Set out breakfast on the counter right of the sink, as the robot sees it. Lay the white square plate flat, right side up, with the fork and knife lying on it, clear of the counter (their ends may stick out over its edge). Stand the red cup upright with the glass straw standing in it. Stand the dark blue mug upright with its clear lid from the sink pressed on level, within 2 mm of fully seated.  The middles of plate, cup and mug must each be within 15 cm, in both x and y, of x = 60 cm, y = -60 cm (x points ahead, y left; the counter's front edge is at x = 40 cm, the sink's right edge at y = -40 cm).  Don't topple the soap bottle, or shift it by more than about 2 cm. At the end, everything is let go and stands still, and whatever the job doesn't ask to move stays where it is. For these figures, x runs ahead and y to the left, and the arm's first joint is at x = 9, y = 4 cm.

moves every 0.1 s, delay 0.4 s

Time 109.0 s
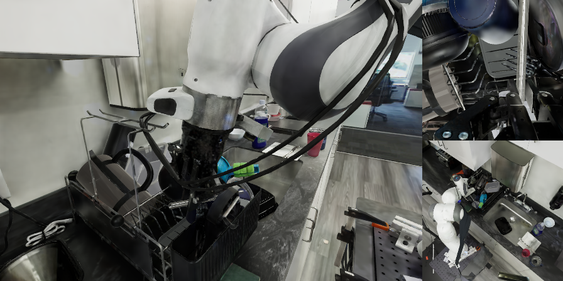C520 R485564332478597512561523424013e602444336

R500494501493500507490
R504490504491500509490
R509487507490500509490
R513484508491500510490
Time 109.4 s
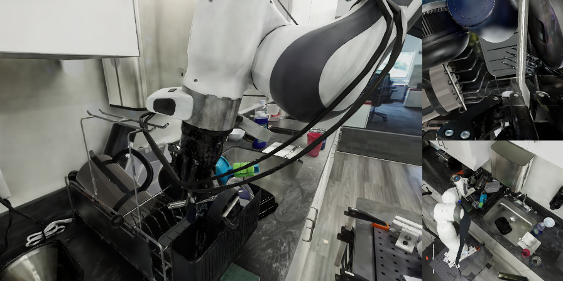C520 R484564332476597511560524423010e601444336

R516482508492499510490
R517481508493499511490
R518481508494499511491
R519481509494499511491
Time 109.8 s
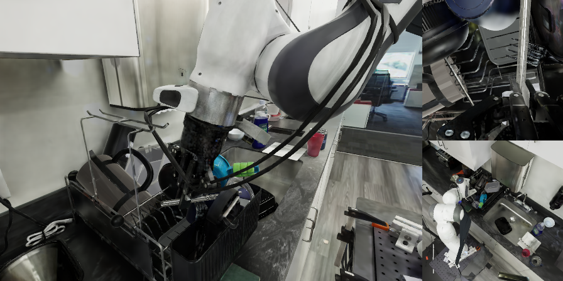C520 R481562332468595501556520420010e603444336

R520482509493499512491
R521482509492499513491
R521482509492499513491
R520482508491499514491
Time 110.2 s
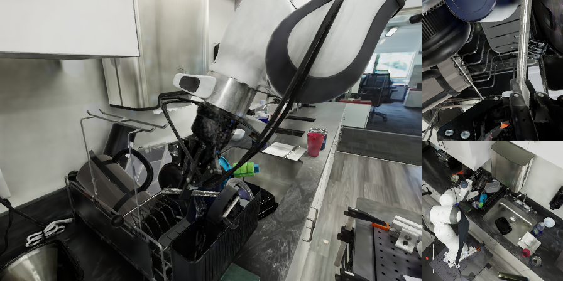C520 R482558333457590490553516416010e608442333

R519481506490499514491
R517475502489498515491
R514468500488497516491
R509455494488496517491
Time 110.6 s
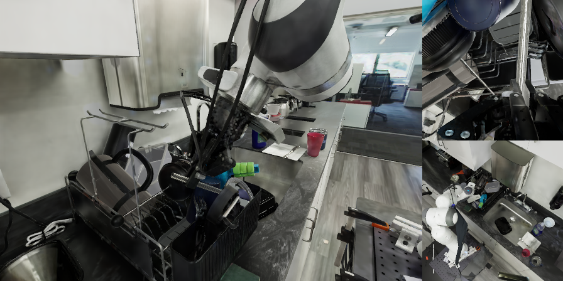C520 R485554337446582482548513413010e612441329

R505444489489496517491
R502435485491495516491
R502430483492496515491
R505428486494496512491
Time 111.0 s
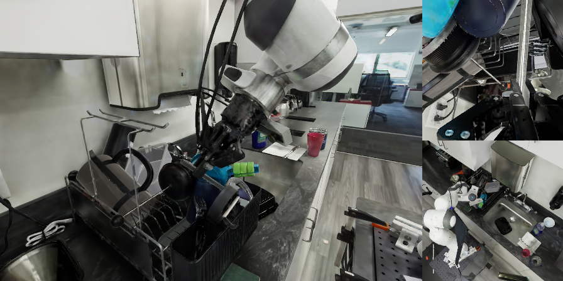C520 R487551341435572475544509411009e617440327

R507427490495497510491
R510434494496497507491
R511441496497497504491
R510459494498497502491
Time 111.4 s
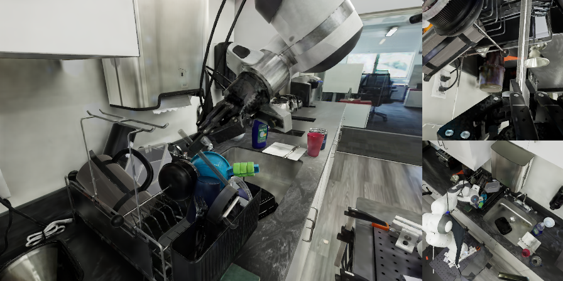C520 R485536341427561468545507411009e625439324

R508474492498497502491
R507486491498497501491
R506492491498496501491
R506494491498496501491
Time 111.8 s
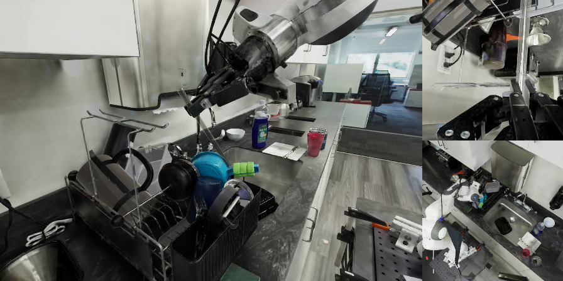C520 R486519342424556467544507411009e633440319

R506494491499496501491
R505494493499497501491
R505495495
R504497497
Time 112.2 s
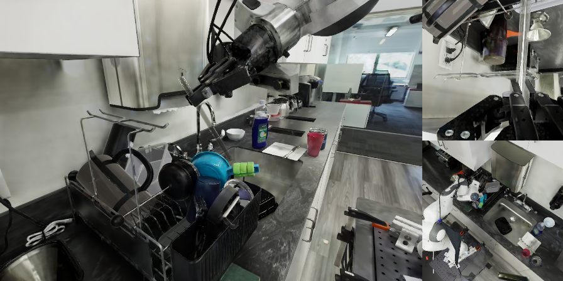C520 R487515342424555466544507411009e635440318

R503500498
R502502499
R501503499
R500502499
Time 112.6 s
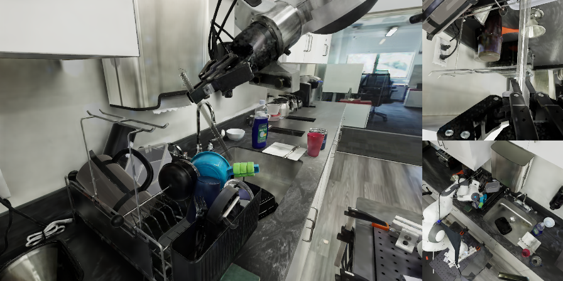C520 R487513340424554463547506412009e636440317

hold
hold
hold
hold
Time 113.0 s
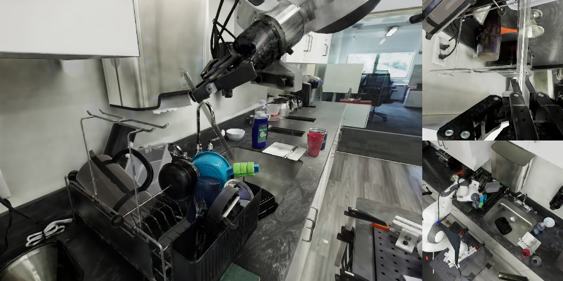C520 R488514340424554463547506412009e637440316

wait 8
R504493513
R510486526
R520480546500504501491
R528476559499508501491
R535482568498516502491
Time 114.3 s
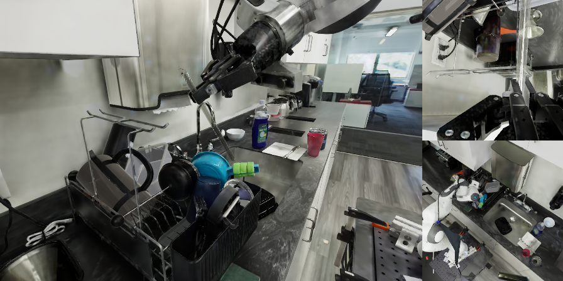C520 R488514340424554463547506412009e637440316

R539490569497522502491
R543499567497525501491
R544503567497528502491
R547505565497528503491
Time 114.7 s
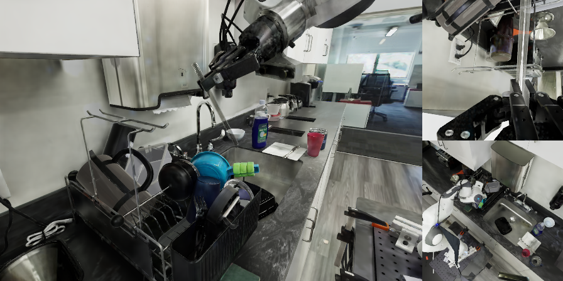C520 R492509354421554469541509409009e639441315

R549506564497527503491
R553509562496525503491
R555511561496523503491
R558514559497522503491
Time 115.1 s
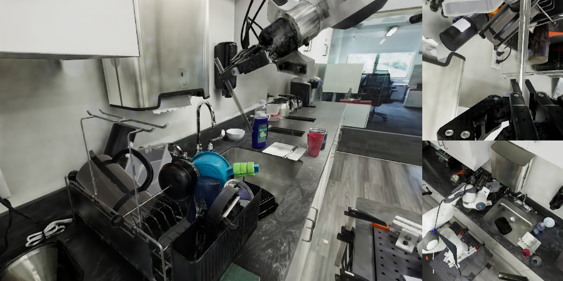C520 R503507377415552489518510402009e644442311

R559515557498521503491
R559517556499519503491
R558517555499519503491
R558517556499519503491
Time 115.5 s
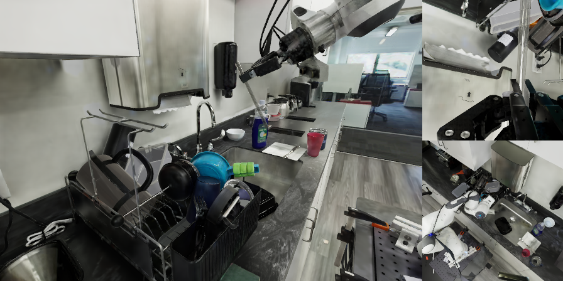C520 R518510397414550510493508401009e646444307

R558518557499519503491
R557519558499518503491
R556521559499518502491
R556523561499518502491
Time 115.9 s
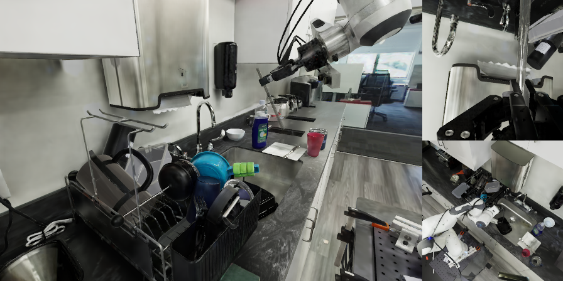C520 R536514415417548527473507404009e647444306

R555523563499519501491
R554522566499519501491
R554521568499519501491
R554522569499519501491
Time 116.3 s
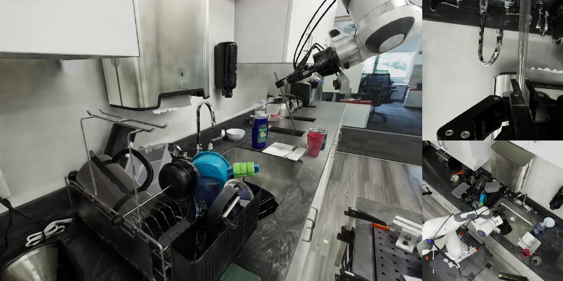C520 R554517431422546542455505411009e645444308

R555523570499520500491
R555524570498520500491
R556525570498519500491
R556526571498518500491
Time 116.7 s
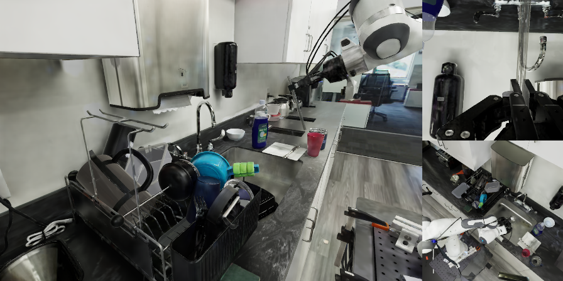C520 R571521448430543557439504421009e641441315

R556527571498518500491
R554527573498514499491
R551528574499511499491
R548528576499507499491
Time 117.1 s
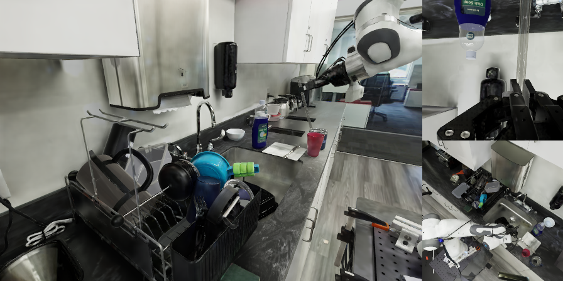C520 R588525465441542569425502434009e636439326

R546530577499504499491
R539529569
R532527560
R518521542
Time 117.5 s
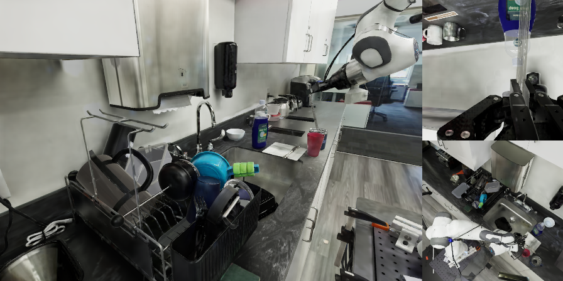C520 R604530484451542576416500446009e632440341

R507515526
R501510514
R499506507
R499505504
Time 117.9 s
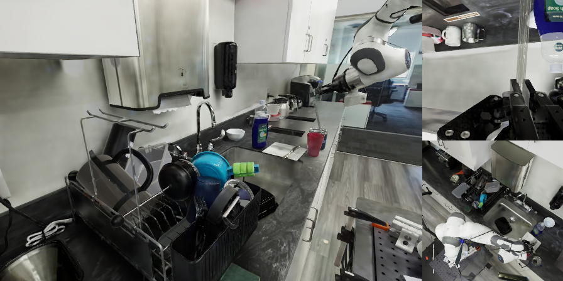C520 R616535501454542578414502448009e629443357

R499506503
R499506503
R499506503
R499504502
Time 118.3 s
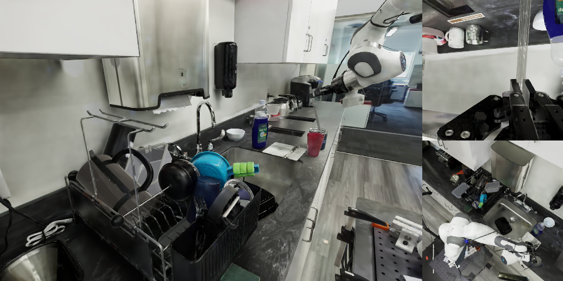C520 R617537505454543578414502449009e628445362

R499502501
hold
hold
R500498499
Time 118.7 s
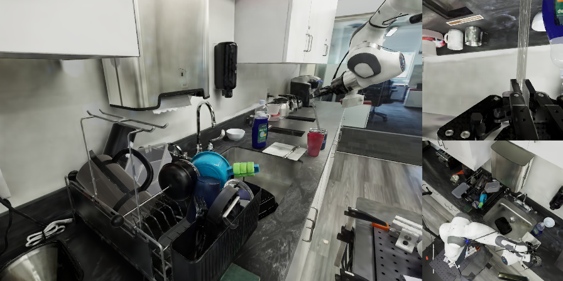C520 R617538506454544577415501448009e628446363

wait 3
R500509498
R500519498501501501491
R500532498
R501542498
R502547498
R503548499
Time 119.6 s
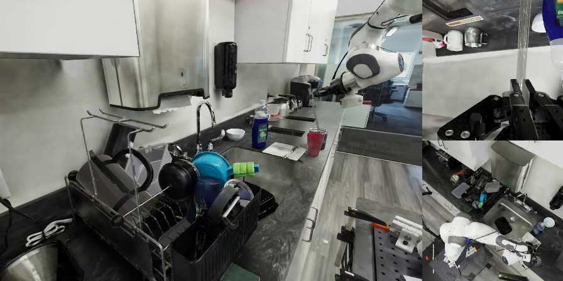C520 R617539506454544577415501448009e627446364

R503547500
R504546500
R504542500
R505537501502501498491
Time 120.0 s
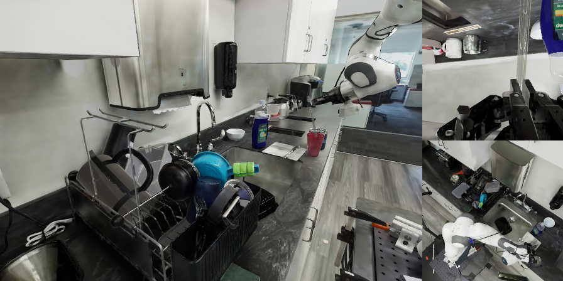C520 R616550506453544577414499448009e626449369

R505529502502501498491
R505523503503501498491
R505517504503501499491
R505516505503502499491
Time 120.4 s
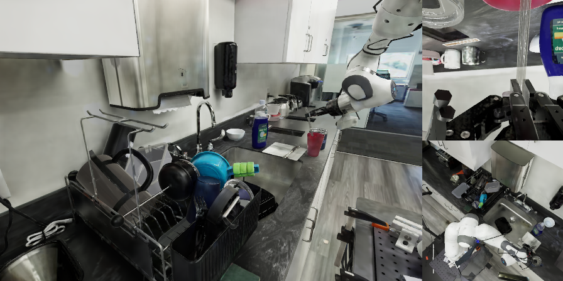C520 R616563505453544576415498448009e624453376

R505511505503502499491
R505507504503502498491
R504504504503501498491
R505503503502501498491
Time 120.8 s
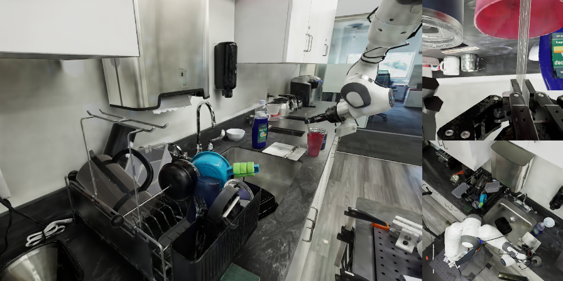C520 R616570504453544576415498448009e624456380

R505503503502501498519
R505503503502501498519
R504503502502501499518
R503503501501501499510
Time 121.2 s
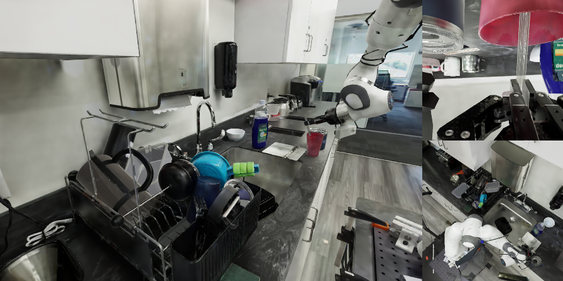C520 R616571505453544576415498448009e623457381

hold
hold
R498499500
R498499500
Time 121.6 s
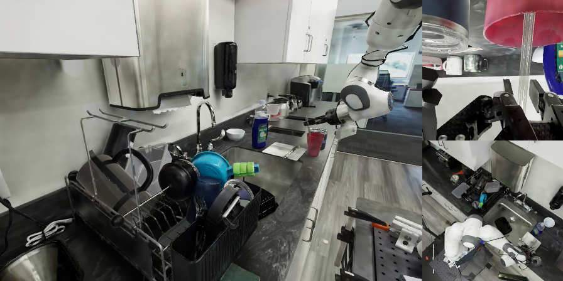C520 R617572505454544577414501449027e623457381

hold
hold
hold
hold
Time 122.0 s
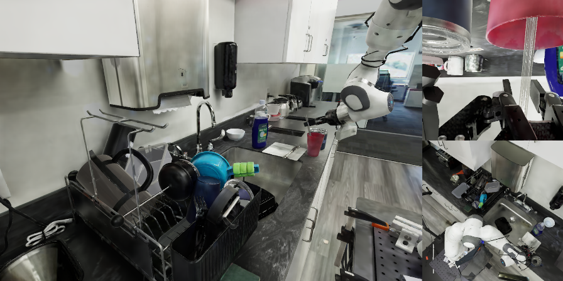C520 R618572505454544578414501449028e623457382

R506493489
R512487478
R513479461496500499500
R512471446492499498500
R493467437481499495500
R476465435472499494500
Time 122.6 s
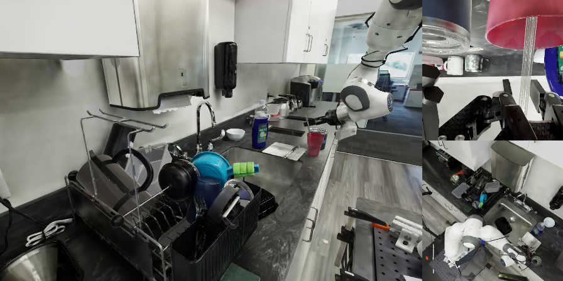C520 R618572505454543578414501449028e624457381

R471470449476500495500
R466474454477500495500
R475483462480501496500
R479489462478501495500
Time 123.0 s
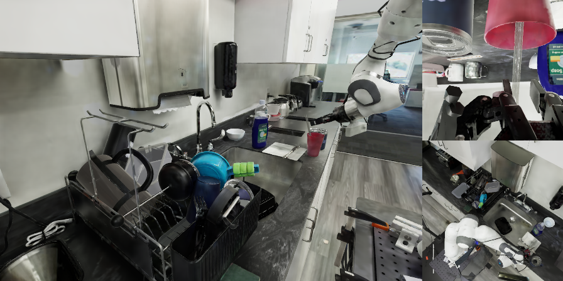C520 R621568495456553572414499448028e626451373

R482490465480502495500
R479488464479503495500
R479487465480503495500
R474484461478503494500
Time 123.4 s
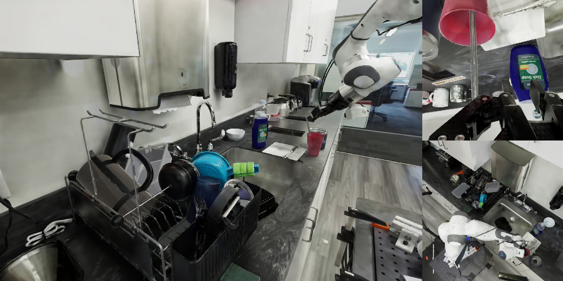C520 R611561484457570557416492447028e626445360

R477486463480503495500
R468483453474503494500
R460481443469502493500
R450478434468502492500
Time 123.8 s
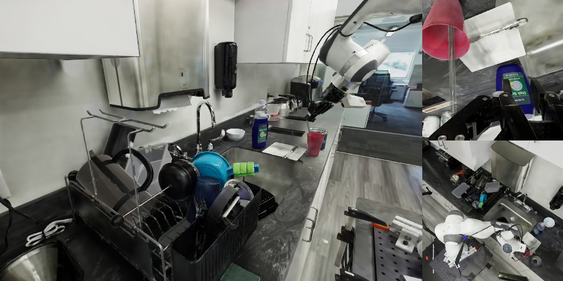C520 R605558477462583541415487448028e626443354

R445476433469503491500
R444479432475503491500
R445483432479503491500
R446486431483503492500
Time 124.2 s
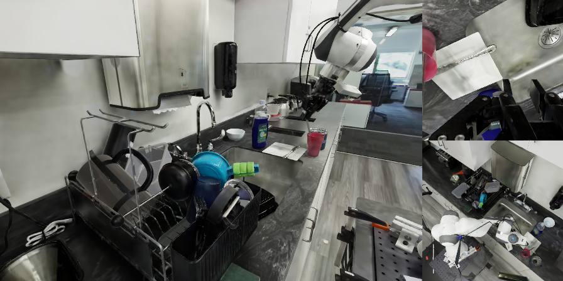C520 R594554464468593517415479452028e628441348

R447488430486503493500
R449487430488503493505
R450487429489503493505
R450488428489503494505
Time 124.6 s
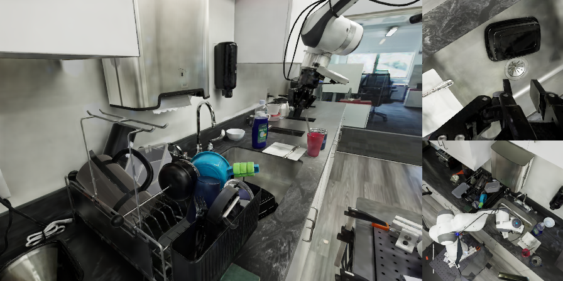C520 R574548444473596493414473457028e627440344

R449488427489503494500
R448488427488503495500
R448488428488503495500
R447487430488504495500
